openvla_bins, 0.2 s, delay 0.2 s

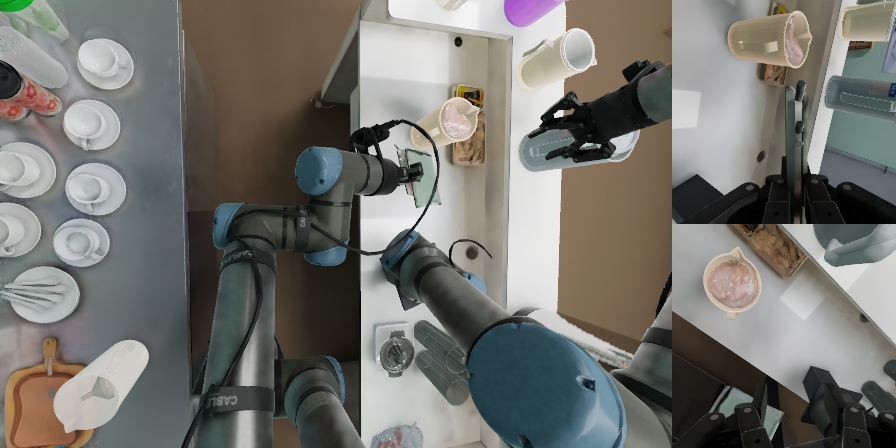R 436 -168 619, -28 13 95, 67 74 9, 55. L 180 -107 685, 70 -9 71, 69 -17 -70, 9. Camera 972, 23 5 -97

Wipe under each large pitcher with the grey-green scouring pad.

162 122 133 132 133 158 160 171 121 136 136 136 137 0
